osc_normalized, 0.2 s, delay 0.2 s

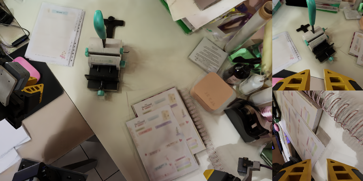R 128 -221 47, 34 71 -61, -28 -54 -79, 15. L 234 250 253, 73 -37 -58, -45 -89 1, 13. Camera 156 4 758, 23 5 -97, 23 -97 0

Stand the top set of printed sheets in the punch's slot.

[-0.009, 0.026, -0.056, 0.011, 0.007, -0.002, 0.68, 0.000, 0.000, 0.000, 0.000, 0.000, 0.000, 0.72]
